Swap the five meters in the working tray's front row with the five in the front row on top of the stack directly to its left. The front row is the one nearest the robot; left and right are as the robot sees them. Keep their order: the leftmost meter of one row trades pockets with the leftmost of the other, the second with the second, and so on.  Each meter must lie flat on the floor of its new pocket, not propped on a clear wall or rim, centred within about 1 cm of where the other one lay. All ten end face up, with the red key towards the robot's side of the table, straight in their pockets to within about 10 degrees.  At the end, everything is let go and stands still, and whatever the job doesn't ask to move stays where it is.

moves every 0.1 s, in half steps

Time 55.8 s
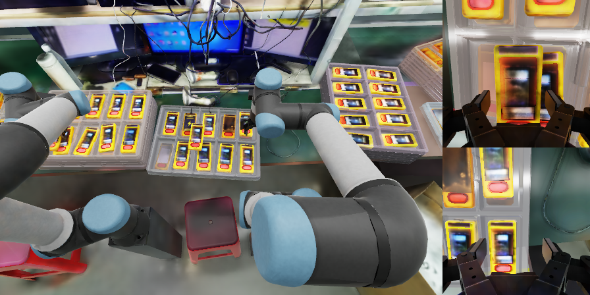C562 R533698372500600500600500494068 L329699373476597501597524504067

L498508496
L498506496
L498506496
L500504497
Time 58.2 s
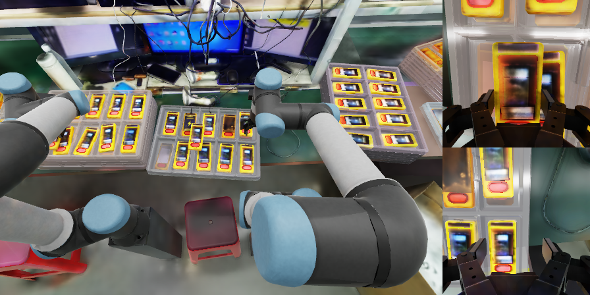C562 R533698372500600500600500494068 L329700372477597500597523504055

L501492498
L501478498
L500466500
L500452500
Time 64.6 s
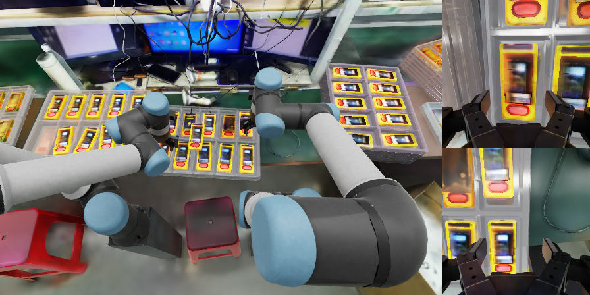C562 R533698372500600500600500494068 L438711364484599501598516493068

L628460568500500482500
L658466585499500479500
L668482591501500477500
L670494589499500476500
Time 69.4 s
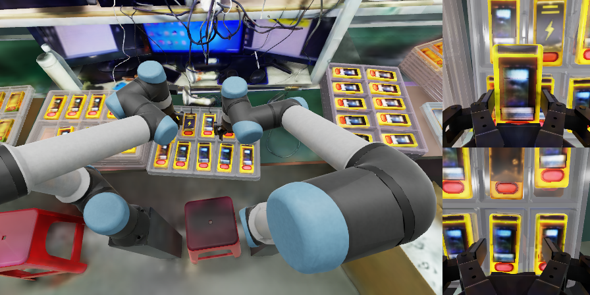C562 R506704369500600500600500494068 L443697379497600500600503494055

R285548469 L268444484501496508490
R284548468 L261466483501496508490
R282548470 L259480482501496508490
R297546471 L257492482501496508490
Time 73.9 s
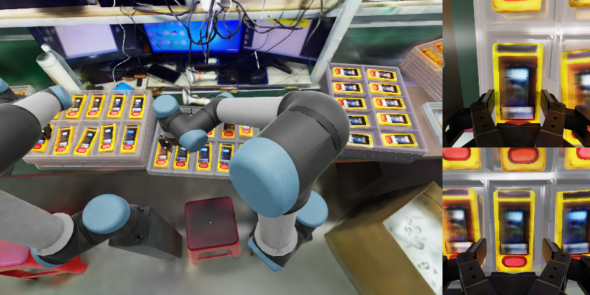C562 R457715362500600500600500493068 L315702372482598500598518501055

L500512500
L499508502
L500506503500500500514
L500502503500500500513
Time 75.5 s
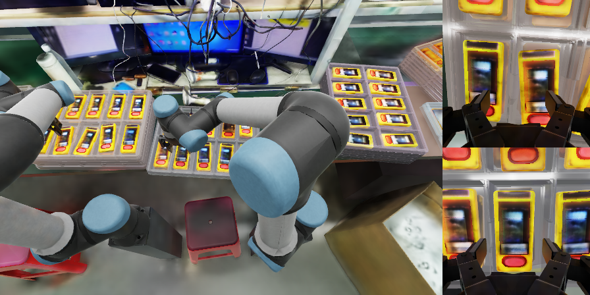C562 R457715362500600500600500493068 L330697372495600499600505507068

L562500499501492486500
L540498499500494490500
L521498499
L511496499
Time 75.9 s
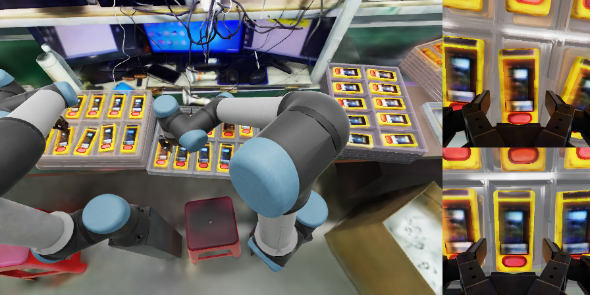C562 R457715362500600500600500493068 L336698372500600499599500510068

L506496499
L504496498
L501496498
L501496498
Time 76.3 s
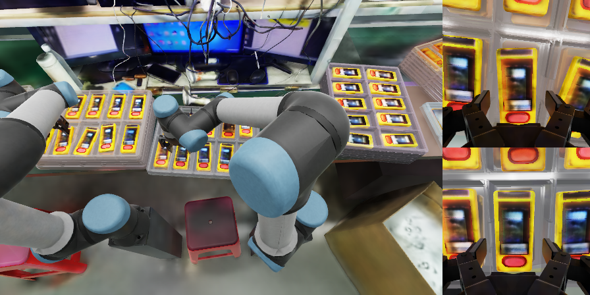C562 R457715362500600500600500493068 L337697372500600500599500511068

hold
hold
hold
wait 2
R499502502500502500494 L498504499502502501494
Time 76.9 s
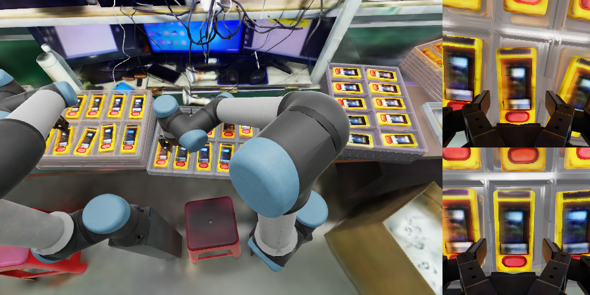C562 R457715362500600500600500493068 L337697372500600500599500511068

R499504502500502500494 L498506499502502501494
R499506502500502500494 L498506499502502501494
R499508502 L498508499
R500510500 L498508499
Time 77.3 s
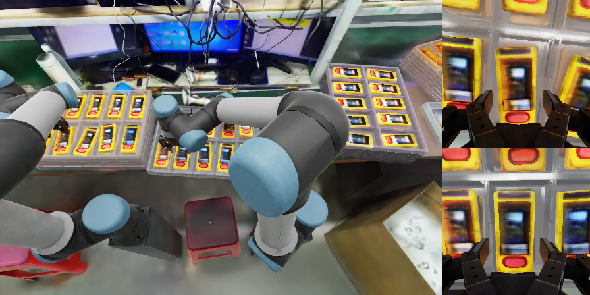C562 R456715362500600500600500492062 L337698372500600500600500510062

R500510500 L497508500
R502512501 L497508500
R502510501 L497508500
R503510500 L498508499
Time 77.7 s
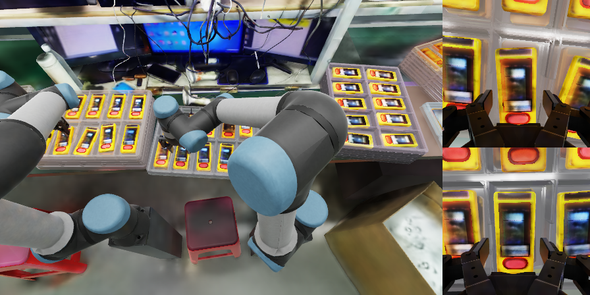C562 R456716362500600500600500492062 L337698372500600501600500510062

R501510498 L498510499
R501512498 L498510499
R501512498 L498512499
R501512498 L498512499
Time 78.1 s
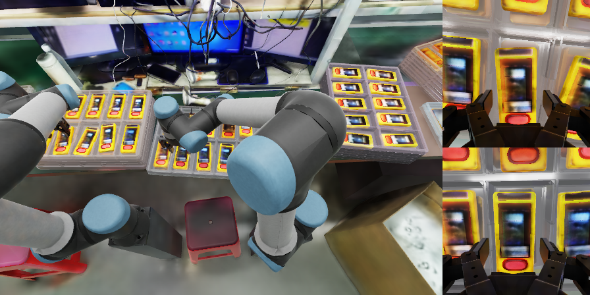C562 R456716362500600500600500492062 L337699372500600501600500510062

R501512498 L498512499
R501512498 L497512497
R501512498 L497510497
R500512500 L498510499
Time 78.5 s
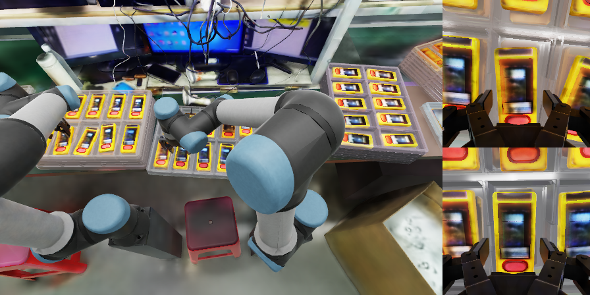C562 R456717362500600500600500492062 L337700371500600501600500510062

R500512500 L498510499
R501512498 L497512500
R501512498 L497512500
R501512498 L497512500
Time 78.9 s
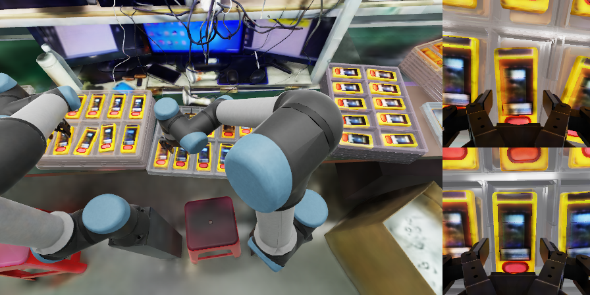C562 R456718362500600500600500492062 L337701372500600501600500510062

R501512498 L498512499
R501512498 L498512499
R501510498 L498510499
R501512498 L498510499
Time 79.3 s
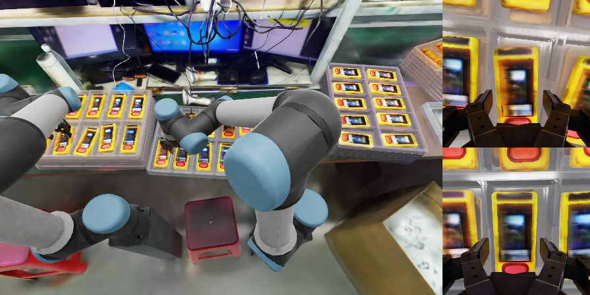C562 R456719362500600500600500492062 L337702371500600501600500510062

R501512498 L498510499
R501512498 L498512499
R501512498 L498512499
R501512498 L497512500
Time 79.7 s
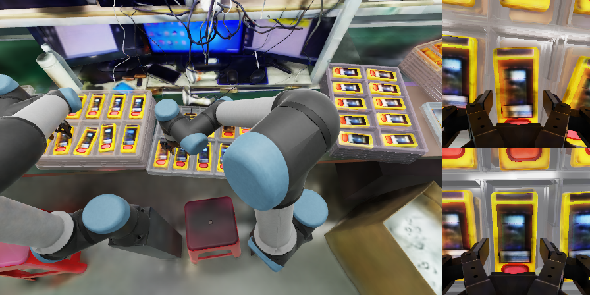C562 R456720362500600500600500492062 L337702371500600501600500510062

R501512498 L497512500
R501512498 L497512500
R501512498 L498510499
R501512498 L498510499
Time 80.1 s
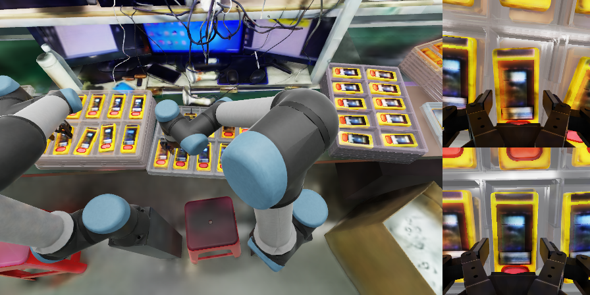C562 R456721362500600500600500492062 L337703372500600501600500510062

R501512498 L497512497
R501512498 L498512499
R501510498 L498512499
R501510498 L498510499
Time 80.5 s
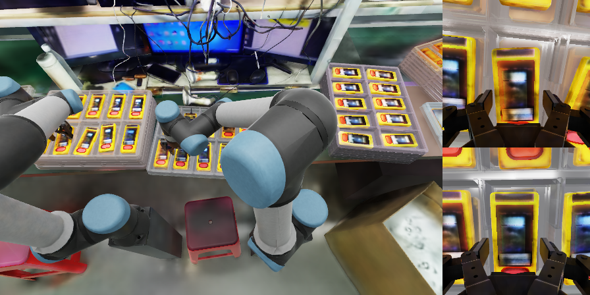C562 R456721362500600500600500492062 L337704371500600501600500510062

R501510498 L498510499
R501510498 L498508499
R501510498 L498508499
R501510498 L498508499
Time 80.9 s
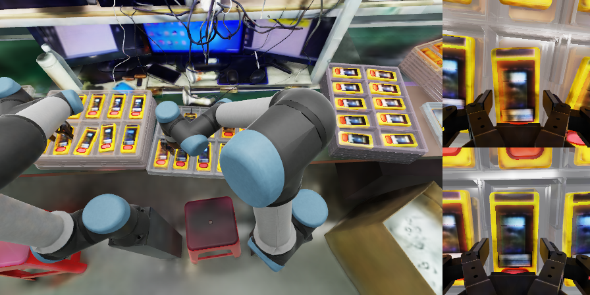C562 R456722362500600500600500492062 L337705371500600501600500510062

R501510498 L497510500
R501510498 L497510500
R501510498 L497508500
R500500500 L500500500
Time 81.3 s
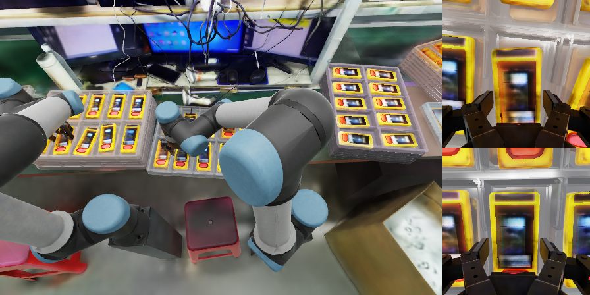C562 R456723362500600500600500492062 L336706372500600501600500510062

L500500500
hold
hold
hold
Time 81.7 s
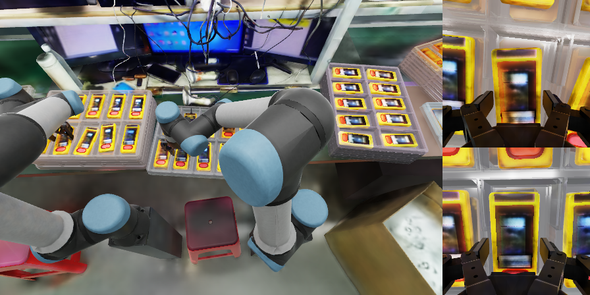C562 R456723362500600500600500492062 L336706371500600500600500510062

hold
hold
R502500501
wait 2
R503500500 L500498503
hold
R503500500502500501494 L500498503502500501494
R503500500502500501494 L499498502502500501494
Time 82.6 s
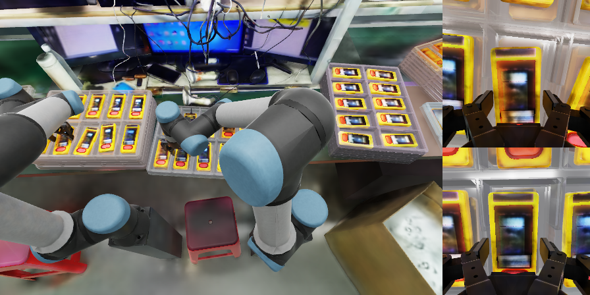C562 R457723362500600500600500492062 L337706371500600500599500510062

R500500500502500501488 L499500502502500501488
R500500500500500500488 L499500502502500501488
R501502498500500500493 L500502500500500500492
R501502498500500500494 L501502498500500500494
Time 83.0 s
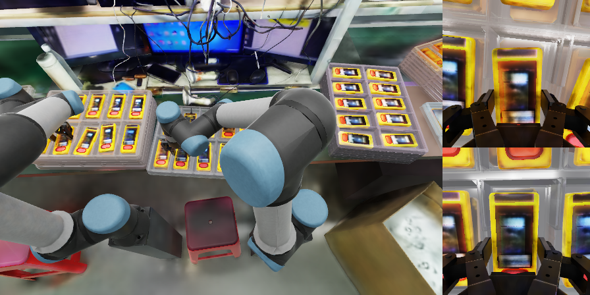C562 R457722362500600500600500492055 L336706372500600501599500510055

R501502498498500499495 L501502498500500500495
R501502498498500499495 L501504498500500500495
R500500500500500500495 L500500500
hold
L501498498
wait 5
R500496500500500500489 L500496500498500499489
R500492500 L500492500
R500478500 L499476502
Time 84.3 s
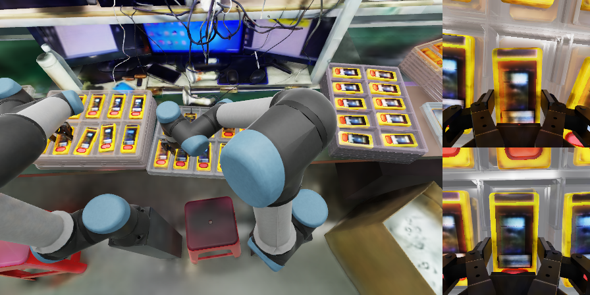C562 R457722362500600500600500492055 L337705371500600500599500510055

R500464500 L499462502
R499450502 L499444504
R499438502 L499434504
R499442502 L499436504
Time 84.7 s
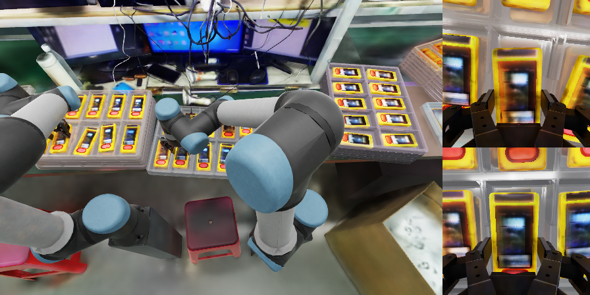C562 R457717362500600500600500492055 L337700371500600500599500510055

R499446502 L499442504
R509456508500498500490 L499450504
R520462514 L499456504
R556464533 L499468504
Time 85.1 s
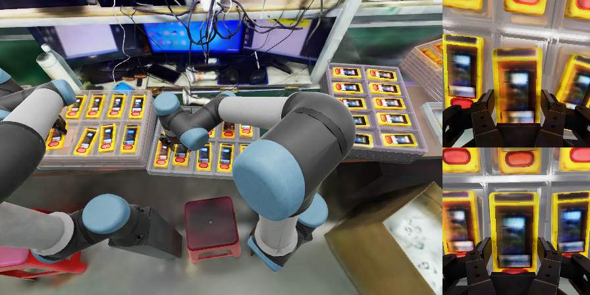C562 R458712362500600500600500492055 L337694371500600500599500510055

R587462548 L499478504
R628468568 L499486504
R660476582500498500490 L499490504
R671490585 L499494504
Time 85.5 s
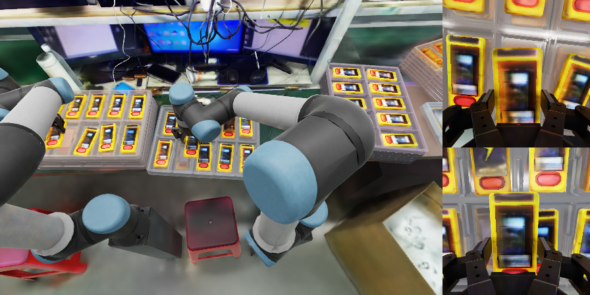C562 R472708370500600500600500493055 L337692371500600500599500510055

R672502583 L497496503
R641508568
R610510551
R572508533
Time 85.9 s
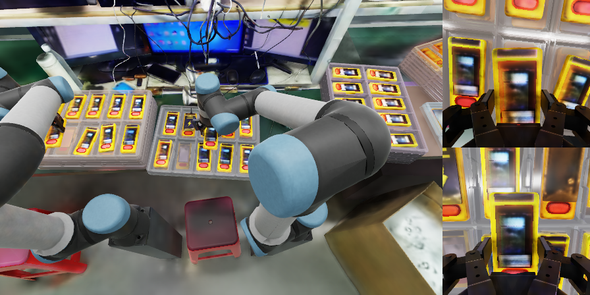C562 R489709379500600500600500493055 L336691372500600500599500510055

R542504519
R522502511
R511500506
R506500502
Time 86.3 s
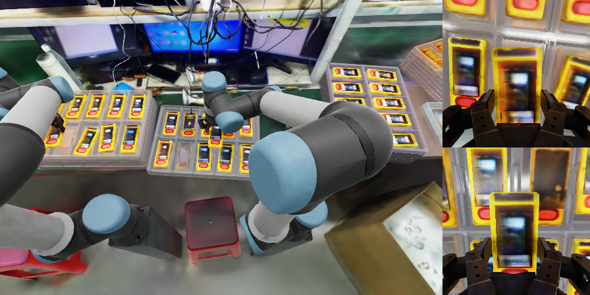C562 R493709381500600500600500493055 L336691372500600501599500510055

hold
hold
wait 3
R497508500
R497516500500498500490
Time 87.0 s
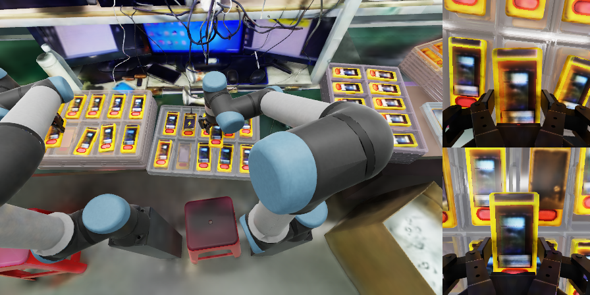C562 R494709381500600500600500493055 L336692372500600500599500510055

R498528499
R498540499
R498540499 L516502500
R498538499 L530502498
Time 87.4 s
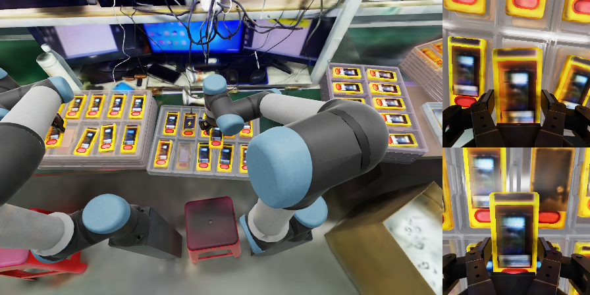C562 R493713381500600501600500494055 L337692372500600500599500510055

R498528499 L571500496
R500520497 L609498493500504500490
R498514496 L653496490
R498510496 L686496487500506500490
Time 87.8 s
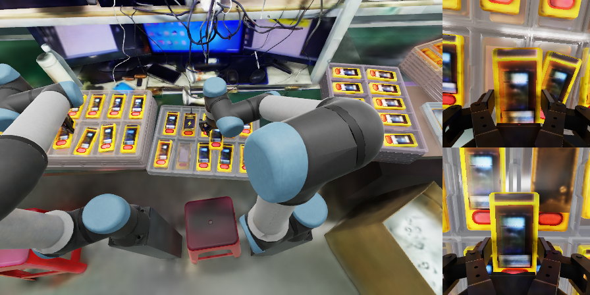C562 R493715381500600501600500494055 L348692371500600500600500510055

R500506497498500499514 L709498484500508500490
R498504499498500499513 L722498485502508501490
R498490499498500499513 L727500481502510501490
R498476499500500500513 L730500481502510501490
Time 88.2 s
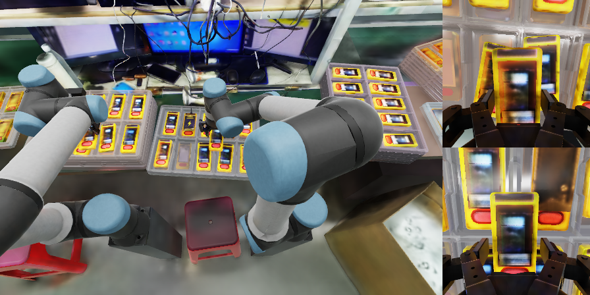C562 R493715380500600500600500494065 L374692369500600500600500507055

R508468499500500500505 L731500479500510500490
R517462498 L731500479500512500490
R552458496 L731498479500512500490
R584456491 L731498479500512500490
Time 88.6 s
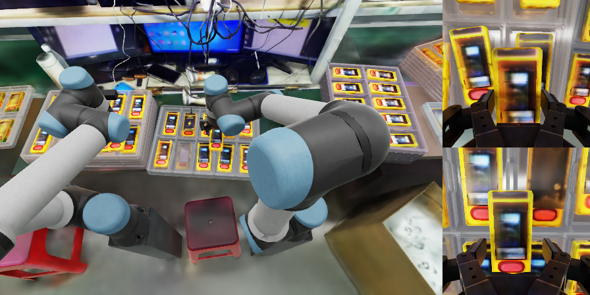C562 R496712380500600500600500494068 L402692368500600500600500502055

R629456484 L731510479500510500490
R663456478 L729520478500510500490
R688458472 L722550477500510500490
R701460468 L715574479500508500490
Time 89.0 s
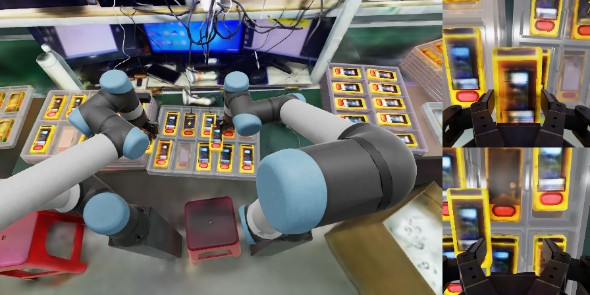C562 R514706378500600500600500494068 L429695366500600500600500498055

R708460466 L694592480500508500490
R710460464 L674602482500506500490
R696464466 L636588485
R681468467 L605572488
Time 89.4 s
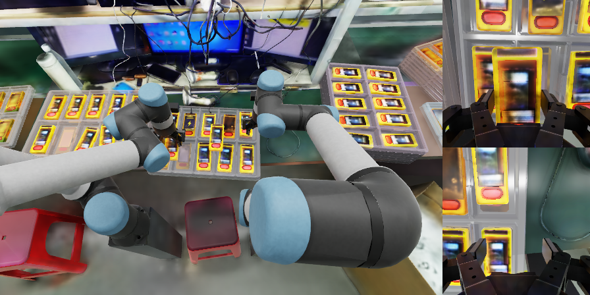C562 R539702374500600500600500494068 L450706364500600500600500496055

R644474473 L567548490
R610480479 L541528494
R571486486 L524516496
R543492491 L513508497
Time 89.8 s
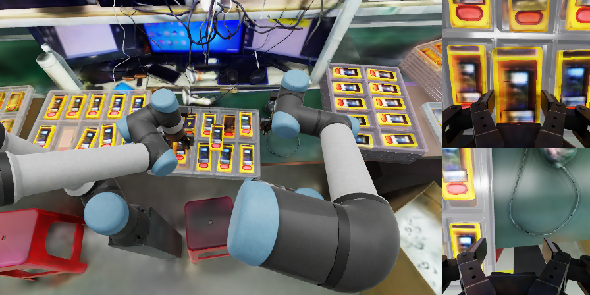C562 R553699372500600500600500494068 L456710363500600500600500495055

R522494495 L507504498
R511496499 L504500498
R506498499
hold
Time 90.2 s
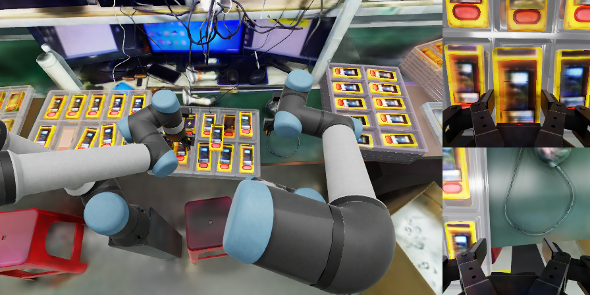C562 R555699371500600500600500494068 L457711363500600500600500495055

hold
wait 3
L500510500500502500490
L501520498
L501534498
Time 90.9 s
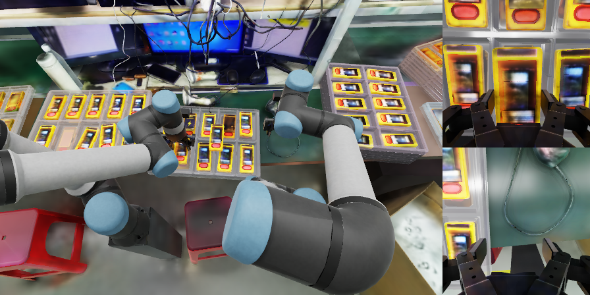C562 R555699371500600500600500494068 L457711363500600500600500495055

L500548497
L500554497
L498556499
L498548499
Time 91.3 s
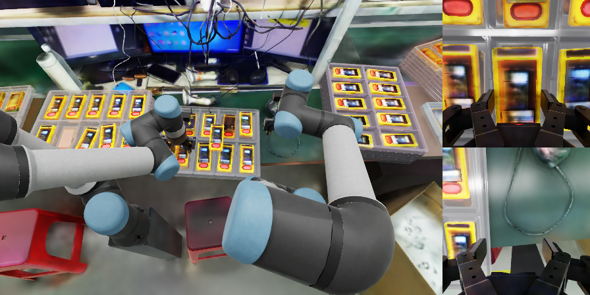C562 R555699371500600500600500494068 L457717363500600500600500494055

L500540500
L500528500
L500518500
L498512499
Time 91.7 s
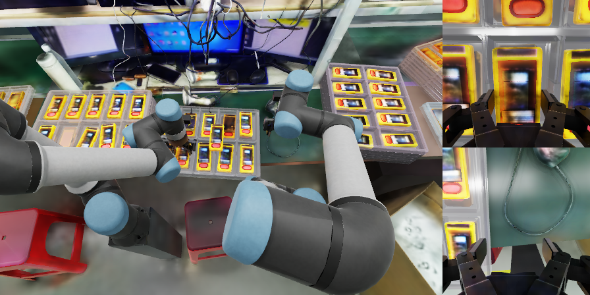C562 R555699371500600500600500494068 L457721363500600500600500494055

L498508499
L498504499500502500514
L498500499500502500513
L500486500500502500513
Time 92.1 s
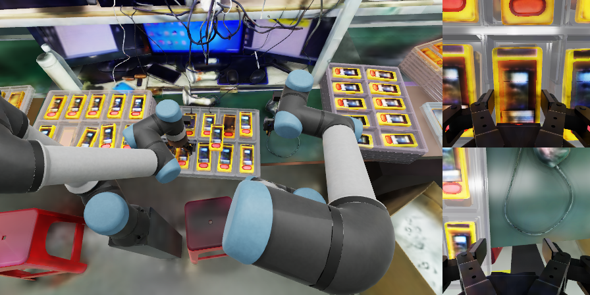C562 R555699371500600500600500494068 L457722363500600500600500494056

L500474500500500500513
L500466500500500500510
L502460501
L511456506
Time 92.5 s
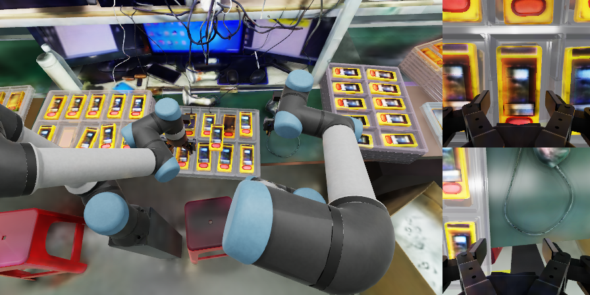C562 R555699371500600500600500494068 L457719362499600500600501493068

L520454511
L557448528
L588444544
L633448565
